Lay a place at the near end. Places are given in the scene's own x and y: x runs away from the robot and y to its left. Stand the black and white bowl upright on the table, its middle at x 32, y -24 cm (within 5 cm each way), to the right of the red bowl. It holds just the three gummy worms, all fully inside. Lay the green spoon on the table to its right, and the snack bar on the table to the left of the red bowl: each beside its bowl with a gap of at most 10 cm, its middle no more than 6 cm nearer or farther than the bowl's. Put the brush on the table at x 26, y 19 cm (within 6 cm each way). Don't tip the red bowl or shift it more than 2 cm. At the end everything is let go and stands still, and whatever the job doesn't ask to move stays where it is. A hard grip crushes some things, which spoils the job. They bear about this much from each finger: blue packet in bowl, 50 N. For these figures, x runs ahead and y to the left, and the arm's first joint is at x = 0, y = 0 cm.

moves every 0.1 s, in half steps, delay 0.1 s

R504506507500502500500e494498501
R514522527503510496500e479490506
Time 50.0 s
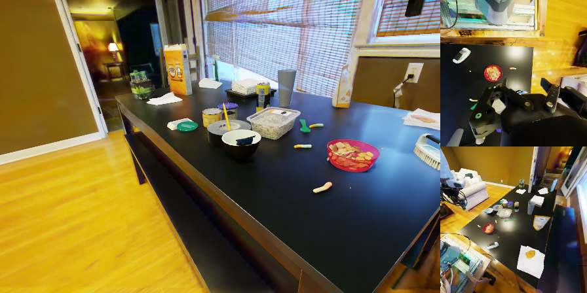C526 R574497351483596479419474447088e651404269

R531548556505520493500e456478515
R557580590508532489500e429468529
R589610614510542484500e407458547
R619634624510550479500e392452570
R645650619511552477500e386452593
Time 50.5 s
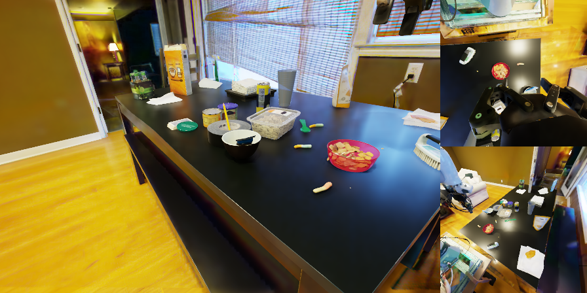C526 R583509365483598487410479462088e642400274

R667660604510554475500e391458618
R682662581508552476500e406466637
R685660552506550477500e425478650
R681652525505548479500e451490655
R665638502504542482500e474500652
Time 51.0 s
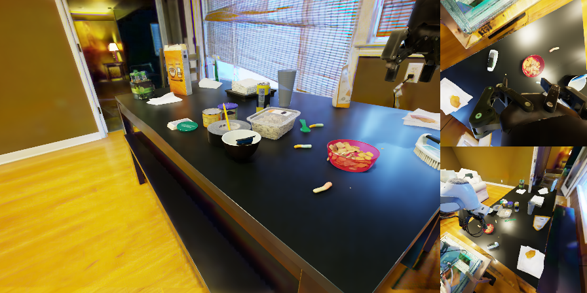C526 R615538379493600498400493494088e628395293

R642620484502536486500e494508640
R614600474501530488500e508514622
R585576473501524493500e515514596
R555552481502518495500e513512565
R529528490503510496500e509508536
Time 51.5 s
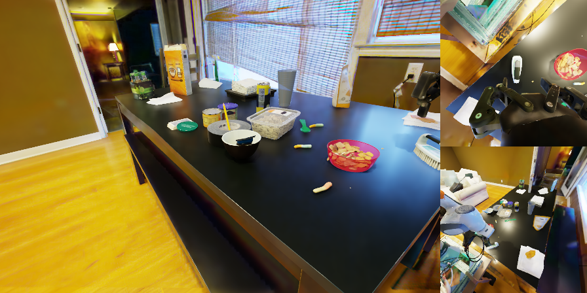C526 R637556375499600499401499514088e626396313

R513510498503506496500
R505502502
R502496504
R503496501
R504496500
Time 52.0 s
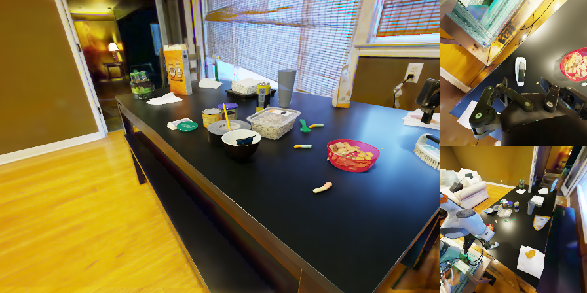C526 R638558375500600499401500515088e627397317

R504498500
R504498498
hold
hold
hold
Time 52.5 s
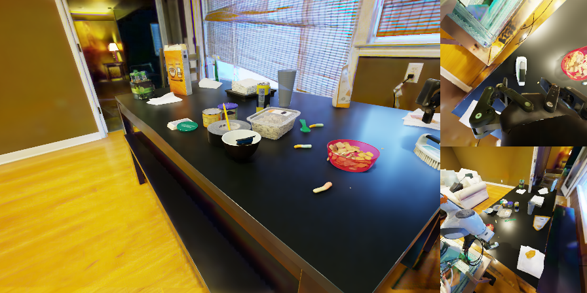C526 R638558375500600500401500516088e627397317

hold
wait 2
R498514501500496500472
R496532502500494500472
R496554500498494501465
R497576499498492501475
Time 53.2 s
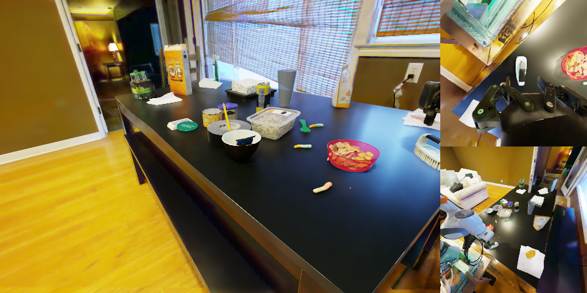C526 R638559375501600501401500516065e628398320

R499578498496494502485
R503574501496494502495
R507560505496496502500
R510546511
R510532511
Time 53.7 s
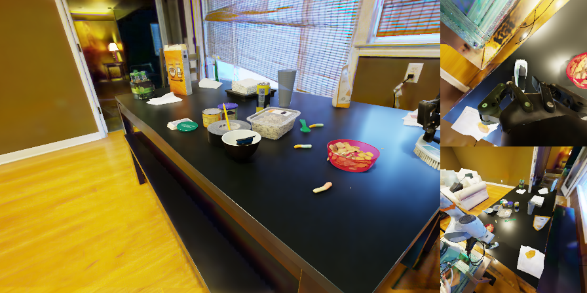C526 R637568373500600501401500514049e630401331

R508524512
R507518510
R507516510
R508514507497498499460
R508514507497498499460
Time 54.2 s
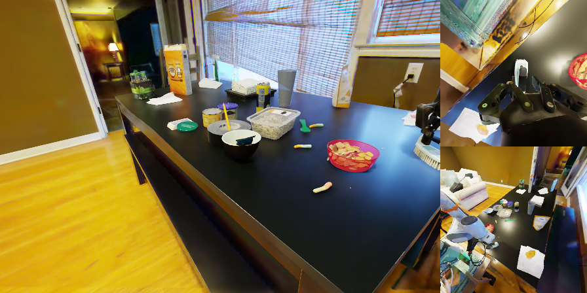C526 R637569374500600501401500514046e630403334

R507514505497496499460
R502512504497496499464
R501508502498498501474
R500504500498500501482
R501504497498500501483
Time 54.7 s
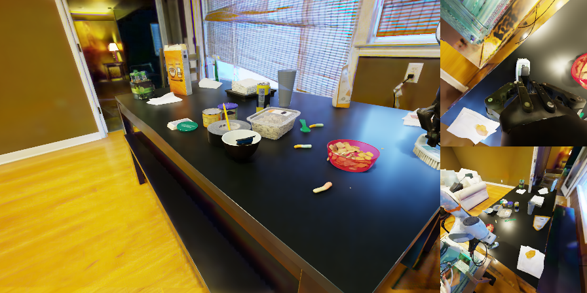C526 R638571375500600501401500513017e630404335

R501504497498500501483
R501504497498500501483
R501504497
R501504497
R500504496
R500504496
R498482496
R498462496
R481432498
R467402501
R451394505
R439396504
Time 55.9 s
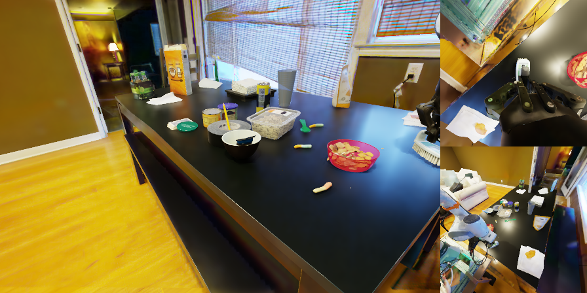C526 R636565377499600499401499511017e629401329

R450422494
R467448483
R486468476499506498490
R494478474499506498490
R495482478499506498490
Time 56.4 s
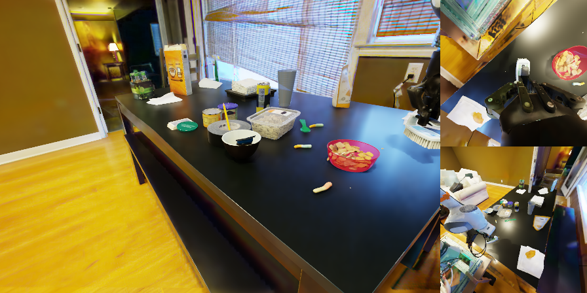C526 R630557378499600499401499511017e625397317

R495482485
R497482495
R498484501
R500488504
R502496504
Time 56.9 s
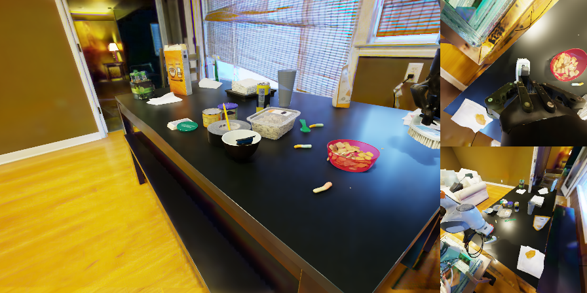C526 R629555376500600500401500513017e624396313

hold
R501504502
R501506502
R501506502
R501506502
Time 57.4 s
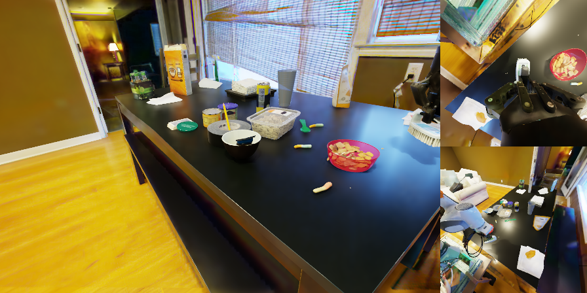C526 R629554376500600500401500513017e624395312

R501506502
R501506502
R501504502
R502504504
R500502504
R501502506
R502500508
R502500508
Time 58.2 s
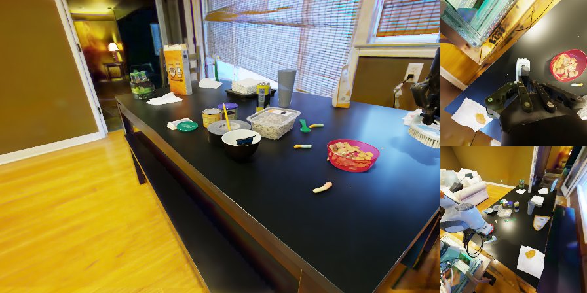C526 R629555375500600499401500513017e624396313

R503500505
hold
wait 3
R478496500500496500490
R453492499500490500490
R422490497500484500490
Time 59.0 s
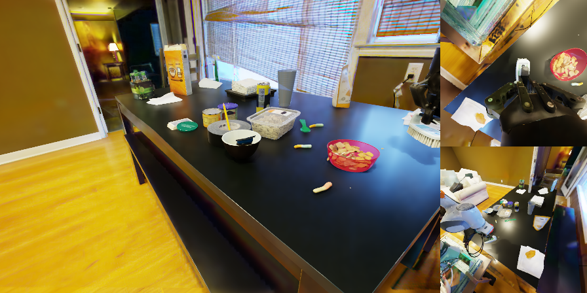C526 R628555376500600500401500511017e624396313

R401486494500480500490
R392482490500480500490
R417482490500486500490
R420482484500486500490
R419484478500486500490
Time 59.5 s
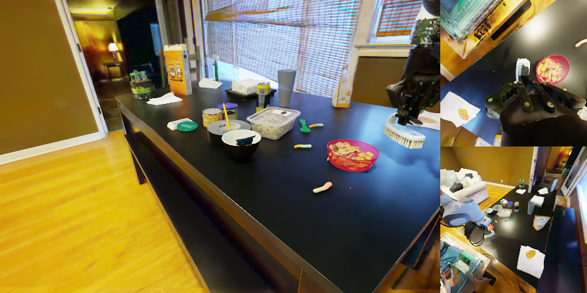C526 R612554376500600500400500499017e620396312

R409484470498484501490
R423484472498486501490
R420484466498486501490
R420486462498486501490
R410486456498484501490
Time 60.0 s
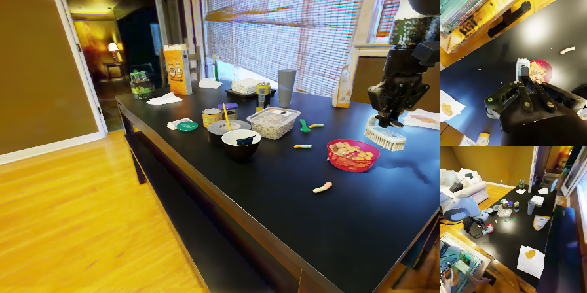C526 R598554373500600501401500488017e617396311

R427486461497486499490
R428488456499486498490
R428488451499486498490
R420490444499484498490
R435490452497486499490
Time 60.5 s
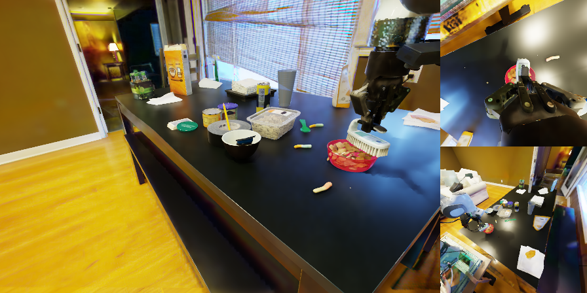C526 R584554366500600501403500477017e615396309

R435492447497486499490
R435492443497486499490
R429494435499484498490
R442496442499488498490
R443500437497486499490
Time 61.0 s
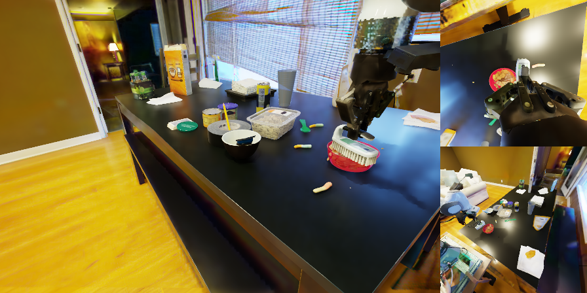C526 R571554357500600501406500466017e612396307

R444502434497484499490
R440506425497482499490
R449506434498488501490
R449510430498486501490
R448514428498486501490
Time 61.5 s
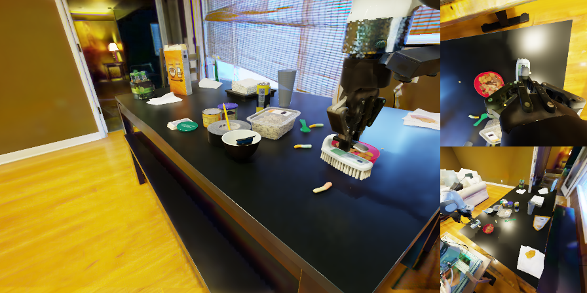C526 R562555346500600500410500456017e609396306

R443518419500482500490
R455516433500486500490
R457520428498486501490
R459522424498484501490
R455526415498482501490
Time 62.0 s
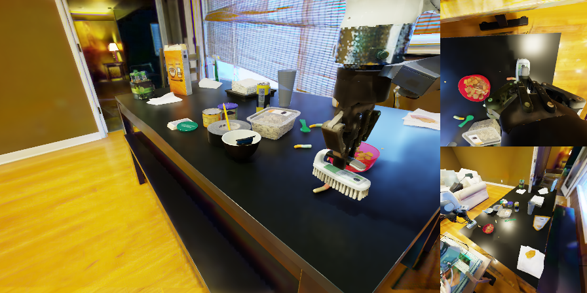C526 R554558335500600501415501447017e606397308

R464520429498488501490
R467532429498490501490
R468544433498490501490
R477540449498494501490e452530560
R484546459
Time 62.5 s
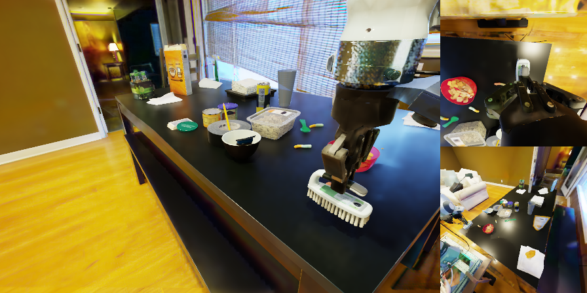C526 R549563323500600502420501439017e601400316

R488548472
R490540485
R490532489
R488522490
R489516492
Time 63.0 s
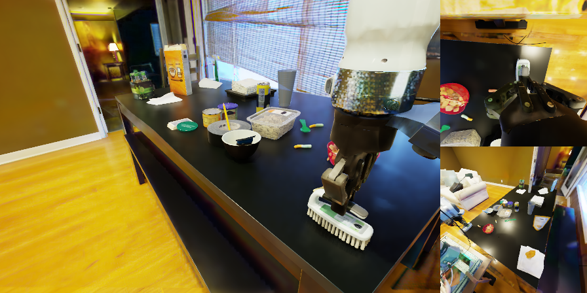C526 R548569320501600500420501440017e594404323

R491508491
R492504493
R494500492498498501519
R494500492500498500519
R495500491500498500519
